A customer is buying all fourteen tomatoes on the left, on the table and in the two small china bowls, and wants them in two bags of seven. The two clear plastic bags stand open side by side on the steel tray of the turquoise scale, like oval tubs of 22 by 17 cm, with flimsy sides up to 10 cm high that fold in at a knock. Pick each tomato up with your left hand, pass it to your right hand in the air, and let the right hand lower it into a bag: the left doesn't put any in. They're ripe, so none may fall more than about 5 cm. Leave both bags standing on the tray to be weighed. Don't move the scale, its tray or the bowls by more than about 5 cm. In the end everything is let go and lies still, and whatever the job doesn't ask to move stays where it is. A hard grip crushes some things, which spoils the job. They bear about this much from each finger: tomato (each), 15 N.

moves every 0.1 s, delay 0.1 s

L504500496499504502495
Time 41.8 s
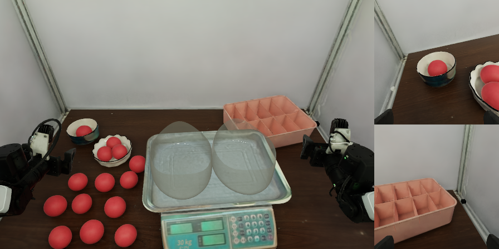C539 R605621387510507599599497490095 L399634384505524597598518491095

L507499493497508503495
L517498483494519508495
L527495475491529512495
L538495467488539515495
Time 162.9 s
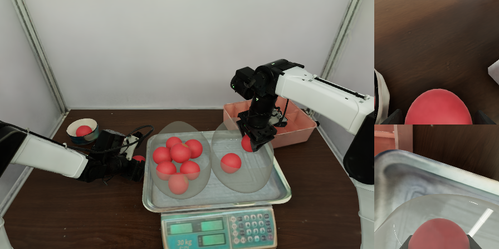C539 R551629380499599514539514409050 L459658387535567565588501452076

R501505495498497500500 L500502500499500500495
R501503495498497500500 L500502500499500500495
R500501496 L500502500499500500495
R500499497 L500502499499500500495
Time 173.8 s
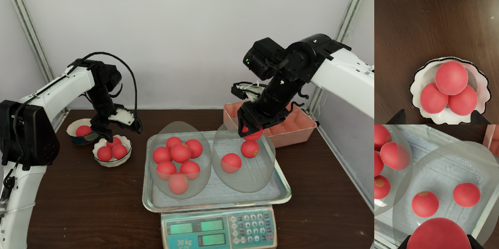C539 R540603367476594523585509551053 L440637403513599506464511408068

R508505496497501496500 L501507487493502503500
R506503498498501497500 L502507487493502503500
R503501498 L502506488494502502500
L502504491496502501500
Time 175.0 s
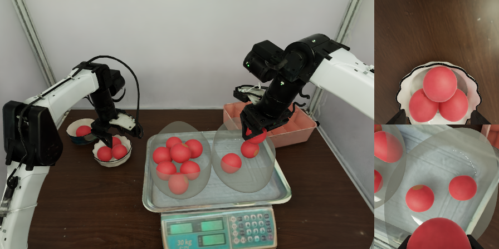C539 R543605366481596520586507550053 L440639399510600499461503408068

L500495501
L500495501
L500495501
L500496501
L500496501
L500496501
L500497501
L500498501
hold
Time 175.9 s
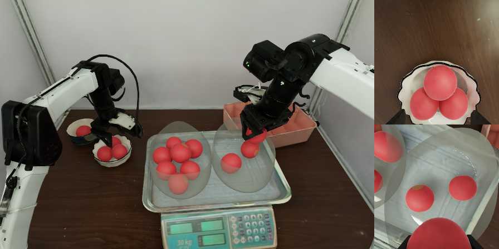C539 R543605366481596520586507550053 L440639399510599500461504408068

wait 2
R500508500497500498500 L500508502498500501500
R501516499494500496500 L500516502497500501500
R502533496489500492500 L500527502495501502500
R504547493484500488500 L500538502493501503500
R507552489483500487500 L500546500491501503500
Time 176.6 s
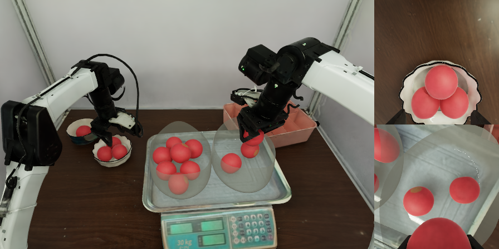C539 R542609367483597517586506550053 L441638400510599500461504408068

R511554484482500486500 L499551500490500504500
R513547481485500489500 L499547499490500504500
R511536482489500492500 L498543498491500503500
R509526485492500495500 L498537498492500503500
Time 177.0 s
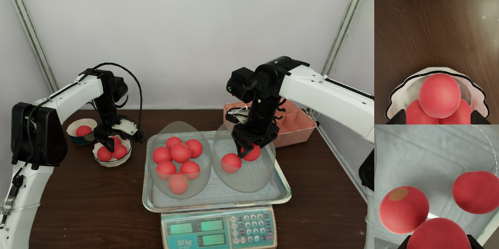C539 R544624365494600503587503549053 L440647399508599494460498408068

R506518488495500496500 L498532498494500503500
R505513490496500497500 L499528498495500502500
R505512490496500497500 L498526499495500502500
R506511491496501497500 L498525498495500502500
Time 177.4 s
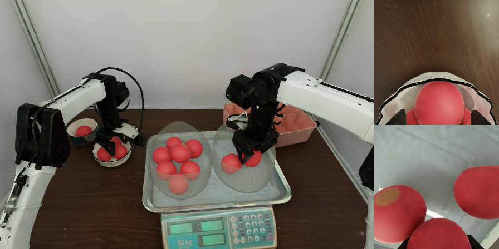C539 R545627364496600501587503549053 L440651399508599492460495408068

R506511491496501498500 L498524498495500502500
R505510491496501498500 L499523498495500502495
R505510491496500498500 L499523498495500502495
R504509492496500498500 L499523498495500502495
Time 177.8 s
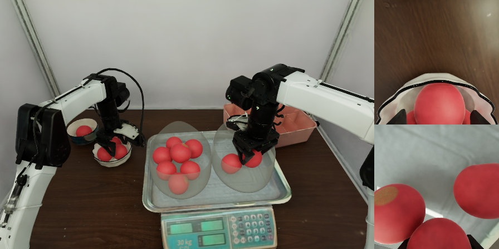C539 R545627364497600501587503549053 L440651399508599491460495408067

R503508493497500498500 L499519498496500502495
R502505496 L499510500498500501495
R500501498 L499501501501500501495
L499497501501500500495
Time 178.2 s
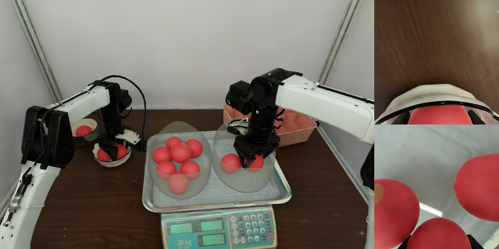C539 R546630362499600498587502549053 L440658399506599486460490409059

R499497499 L500497501501500500495
R500497499 L499497500501500501495
R500497499 L499497500501500500495
R500497499 L499497500501500500495
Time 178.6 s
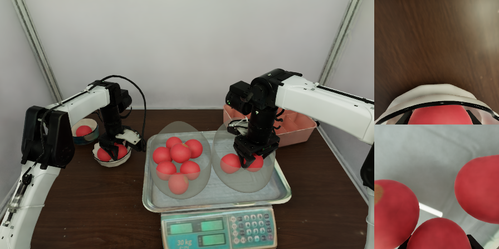C539 R546630362499600498587502549053 L440658399506599487460490409053

R500497499 L499497500
R500497499 L499497499
R500497499 L499497500
R500497499 L499497500
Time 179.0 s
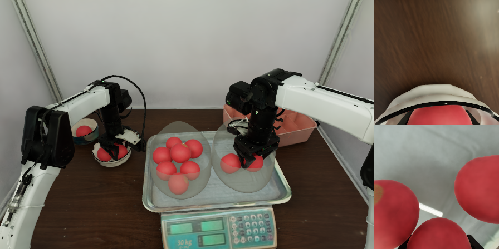C539 R546630362499600498587502549053 L440658399506599487460490409050

R499497500 L499497500
R499498500 L500497500
L500497500
L500498501
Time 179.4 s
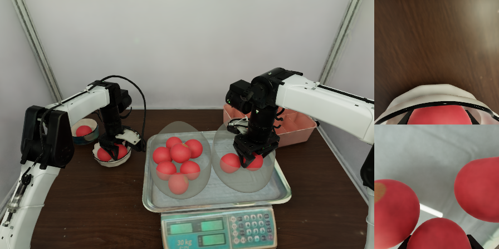C539 R546630363498600499587502549053 L440658399506599487460490409050

L499498501
L499498501
L500498501
L500498500
L500498501
L500498501
L500498501
L500498501
R500500500500500500508 L501494501
R500500500500500500508 L501491501502500500500
R499495501501500501506 L501482501503500499500
R498489503 L500473502505500498500
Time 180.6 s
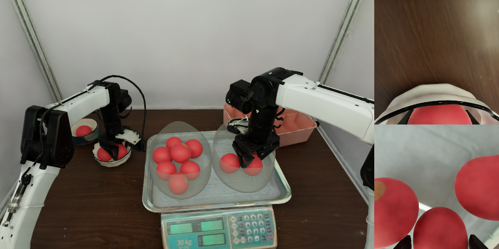C539 R546629362498600498587502549060 L440658399506599487460491409050

R496473506505500504500 L501459503508500497500
R496461508507500506500 L501449503510500497500
R492450505511502513500 L503443501510498493500
R488443500514503519500 L504442499509496489500
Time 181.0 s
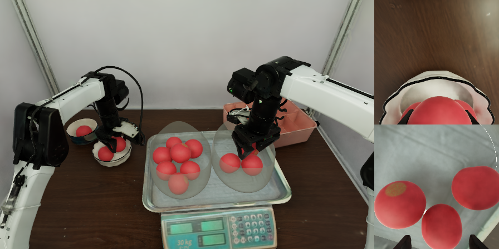C539 R544621365493600505587504549060 L440647400508600495460499408050

R476446491511506526520 L510449489505491477500
R462446486510508534520 L517456480501486466500
R446457483504509538512 L526460466498482456500
R436470481498510540500 L538458463499480450500
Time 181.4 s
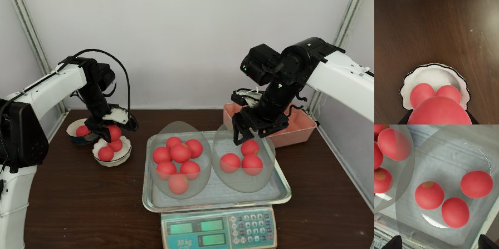C539 R538605362472595516587518546079 L440631394524597502468510406050

R431481481493510539500 L552454457501479447500
R428485482490511540500 L561448453502479445500
R427483482489511541500 L565445448502481446500
R426479482489512543500 L568443446502483447500
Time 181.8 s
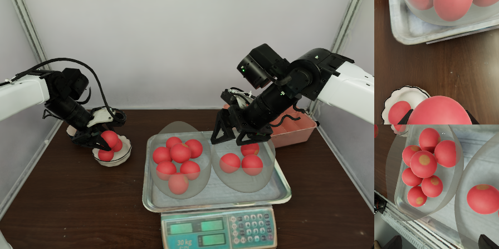C539 R520601354445583513580548535079 L446621375559580513497518402050

R426475483490512544500 L569443446502486452500
R426473483490512545500 L565445446501488455500
R432471486491511543500 L556449457500490462500
R438469489492510541500 L547455465498491468500
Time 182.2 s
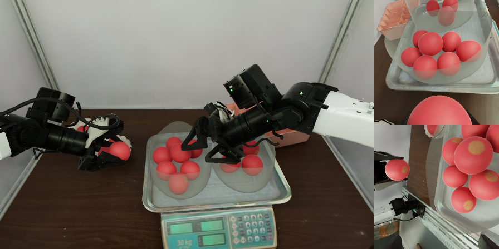C539 R501602345423563511564575518079 L463610353582552526518520404050

R453467495495508534500 L535465483498491477500
R465467499498507528500 L526476494497492483500
R479472504500505520500 L517486505498493489500
R488482506502504513500 L512491509498495492500
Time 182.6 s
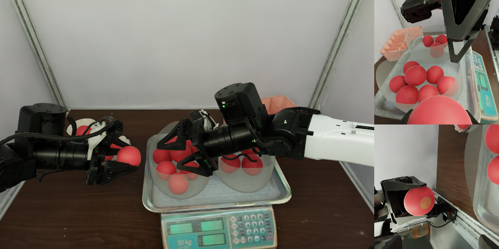C539 R487597341410542511543590507079 L472601342589535530527514405050

R494491506502503508500 L510493509500497494500
R497496505503502506500 L510494507501499495500
R498498505503502505500 L510495506501500495500
R498499504503502504500 L510495505501501496500
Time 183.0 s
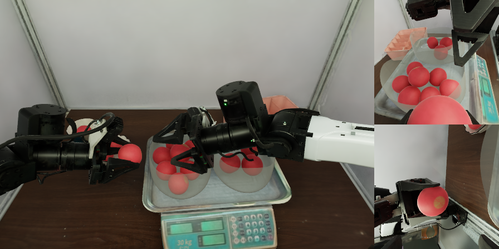C539 R486594341408537513538592506079 L472601343588533534531512406050

R499497504503501504500 L509495504501501496500
R498493503503501504500 L507496504501501497500
R499493502502500503500 L504495503502501498500
R500495501 L502496501
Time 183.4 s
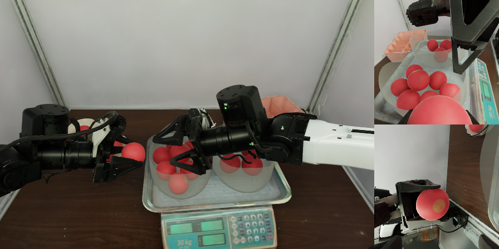C539 R485594342407534514536593507079 L474600344589531534532511406050

R501498500 L501497500
hold
hold
hold
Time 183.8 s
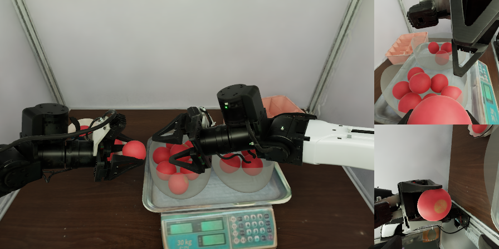C539 R485593342407533515534594508079 L474599345589530534532512406050

R491501501
R482502502
R466505505
R452509507
R452511507500500500495
R458510507501501501495
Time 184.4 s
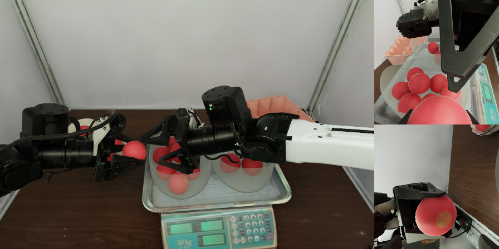C539 R477596343407534514536593508078 L474599345589530534531512406050

R470503506501501501495
R477496506501501503495
R485495505501501502495
R489496504501501502495
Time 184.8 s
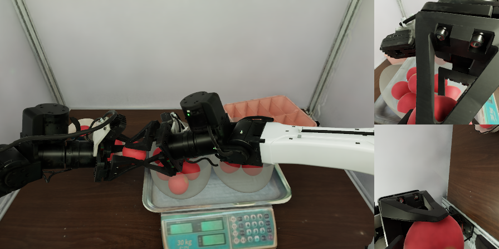C539 R469599344407535514536593508071 L474600345589530533531512406050

R491496502501501501495
R491496502501500502495
R491496501500500502495
R491496501500500501495 L500498500
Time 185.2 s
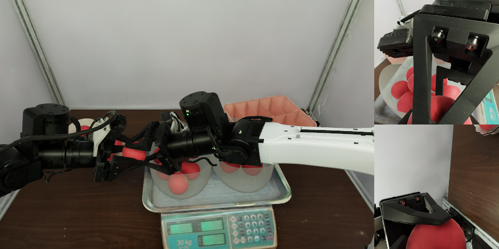C539 R469599345407535515536593508065 L474600344589530533531512406050

R493498501500500501495
R496498500500500500495
R499500500500500500495
R500499500500500500495
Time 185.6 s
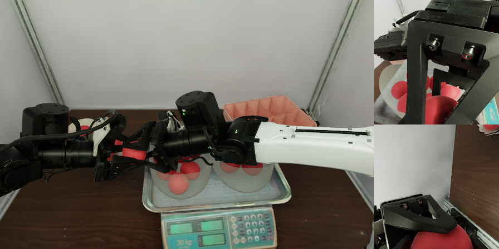C539 R467599345407534515535593508059 L474599345589530533531512406050

R500498500500500500495
R500498499500500500495
R500499499500500500495
R500498499500500500495
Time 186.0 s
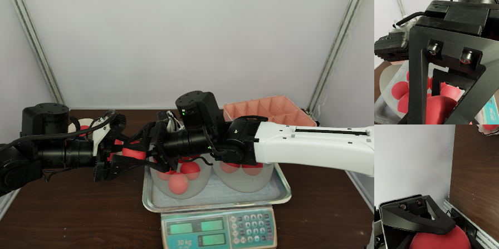C539 R467599345407534515535593508053 L474599345589530533531512406050

hold
hold
hold
hold
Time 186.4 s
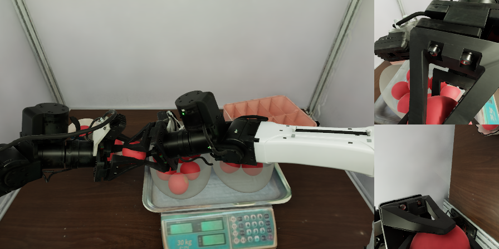C539 R467599345407534515536593508051 L474599345589530533531512406050

L500500500500500500519
L500501500500500500519
L500501500500500500513
hold
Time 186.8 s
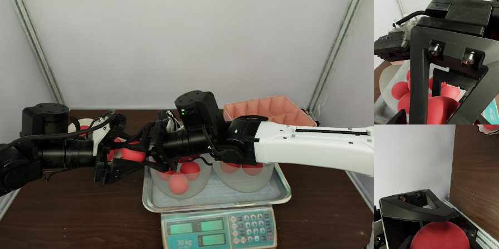C539 R466598345407534515535593508051 L474599345589530533531512406068

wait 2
R509497501 L491498497
R517495499 L483495495
R540495506507494495500 L465499505497498503500
R562495512513487489500 L452509517494497508500
R577497522521479482500 L448527540488495515500
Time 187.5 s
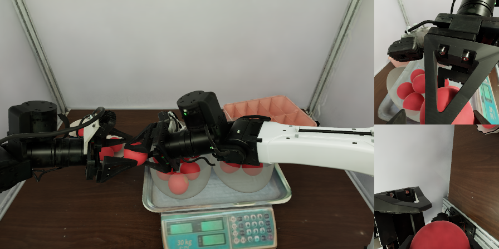C539 R470598345407535514537592510051 L469596345589528535532514406068

R582505527527473477500 L450540555484494520500
R579516525529467472500 L456551558479495524500
R575520519530463470500 L458562557475494527500
R574523516529461469500 L456565553473492531500
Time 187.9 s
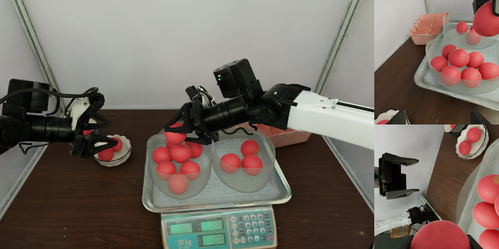C539 R492594359413549510549578538051 L453603366578546541542510410068

R575532516528460467500 L452559552474489534500
R575537514525461466500 L452560549472486538500
R574535513523462467500 L450566543469483541500
R566530508519467471500 L453565529468482542500
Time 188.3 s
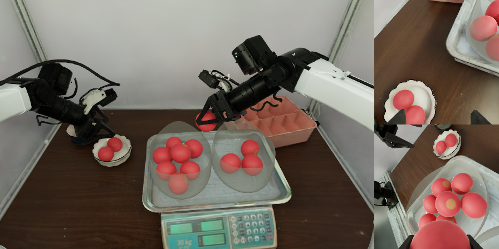C539 R511597370428569506550546573051 L442617388557574536549504413068

R559525506516471475500 L456561518467481542500
R546521501511477480500 L464550504470483538500
R535517499507482485500 L470542494472484534500
R524514496502488490500 L474531484476487527500
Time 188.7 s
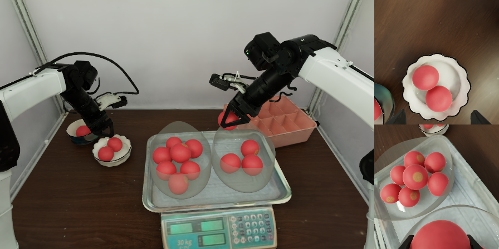C539 R525601375442581505538521590051 L433632401523594523560505421068

R516512494499492493500 L477522481480489521500
R511510494497496495500 L481514479485492515500
R509509495496497496500 L485509480488495511500
R508508495496498497500 L489507481490496508500
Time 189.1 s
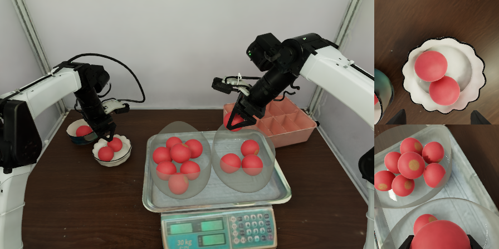C539 R528602375446584505532515593051 L429636401506599513566506425068

R508508495496498497500 L492507484491498506500
R507508495496499498500 L493508485492498505500
R506506496496500498500 L493509486492498505500
R503505497497500499500 L494508487493499504500
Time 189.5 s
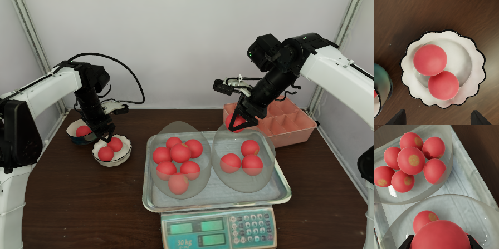C539 R529603374448585503531516594051 L428636399503599511567506426068

R501504497 L496506490494499503500
R499503498 L498503493496500501500
R499502499 L499501496
R499502499
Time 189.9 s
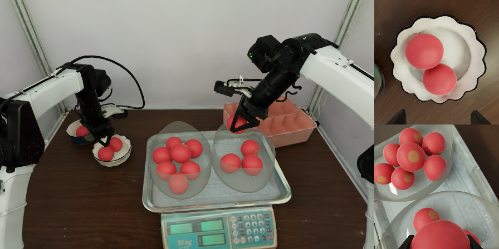C539 R530604374448586502532517593051 L427638396500600505568503426068

R499502499 L501498501
L501498502
L501498502
R498498500 L501499502
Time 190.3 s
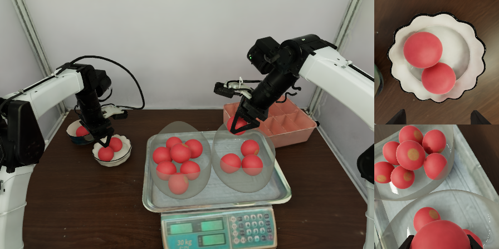C539 R530605373449586501532518593051 L427638396500600504568503426068

R498498500
R498498500
R499498501
R499498501
R499498501
R499498501
R499498501
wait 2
R499508501499500500500 L500508501498500501500
R498516501499500499500 L501517502496500501500
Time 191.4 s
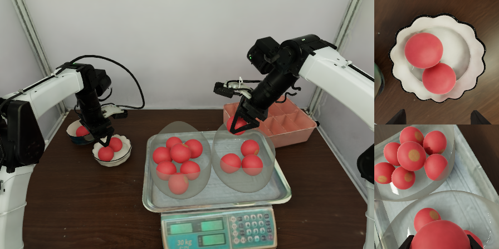C539 R530605373448586501531518593051 L427638396500600505568503426068

R496536502496500497500 L502526502495501502500
R494549503495500495500 L502533501494501502500
R491550505497500496500 L502532500496501501500
R489549508498501497500 L502530500
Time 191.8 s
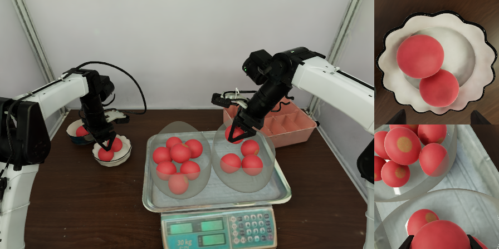C539 R530615373451587496532522592051 L427645397499600500568501426068

R487543509 L502528498
R485536509 L502526498
R486525507 L502522499
R490520503 L502520499
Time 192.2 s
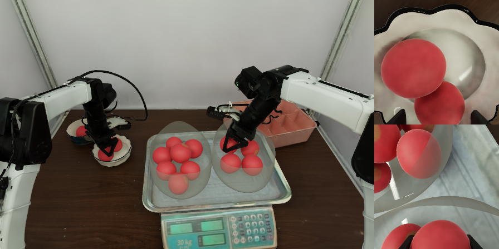C539 R527627376451587495532523592051 L427652397499600499568500426068

R494514501 L501515499
R497510499 L501513498
R498508498499500497500 L501511496
R499508497499500497500 L500510495
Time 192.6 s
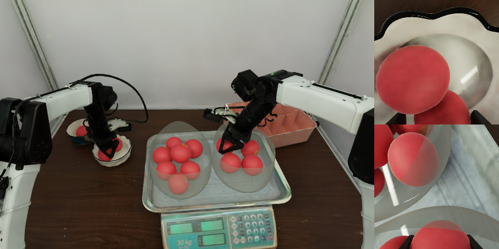C539 R525629377450587497532522592051 L428654398499600501568501426068

R499508496499500496500 L500509494498501501495
R499507496499500497500 L500509494498501501495
R500506497499500497500 L500508494497501501495
R501506498499501497500 L501507495498501501495
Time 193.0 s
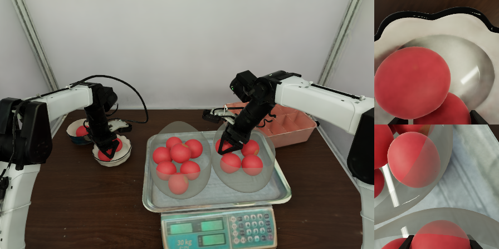C539 R525630377451587496532522592051 L428655398499600501568501426064

R503505499 L501505496498501501495
R503503499 L500505496498500500495
R502502499 L500503498499500500495
R502501499 L499502498499500500495
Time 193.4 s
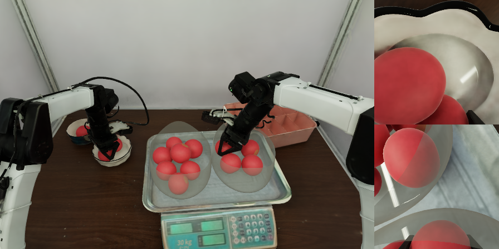C539 R525631377452588496533522592051 L428656397499600499567500426059

L499501499499500500495
L499501499499500500495
L499501498499500500495
L499501499499500500495
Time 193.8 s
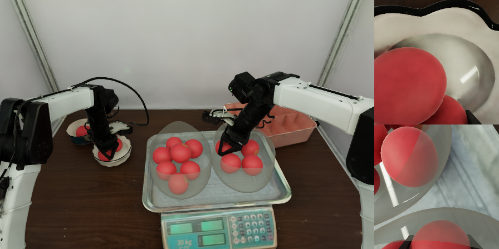C539 R525631377453588497533522592051 L428657397498600499567501426053

hold
hold
hold
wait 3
R500500500500499500509 L499497500
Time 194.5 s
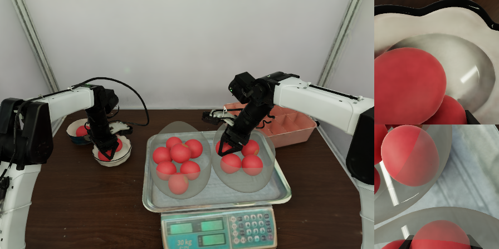C539 R525631377453588496534522592051 L428657397498600499567500426051

R500500500500499500509 L500494500
R502495498500499500506 L500485500501499500500
R504489498 L499477500
R509473495 L499464500503499499500
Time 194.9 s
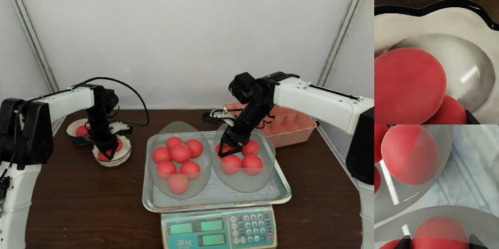C539 R526631376453588496534522591059 L428656397498600499567500425051

R513458493502500502500 L500452501504499499500
R512437493503501505500 L500439502507500498500
R508422492505501508500 L501427503509500496500
R494416487501508514521 L506430495515504486500
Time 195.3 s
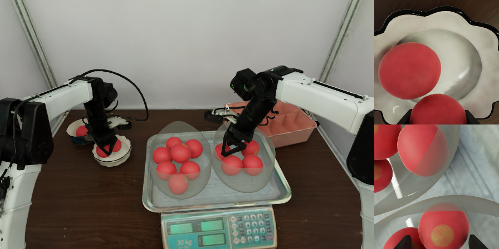C539 R527625374455589493534524591059 L428649397498600498567500425051

R482421477495514519521 L512433488520508477500
R471438467487520522514 L521435476525513467500
R462449465482523524500 L530431480532515461500
R454458464480525526500 L544431479537516457500
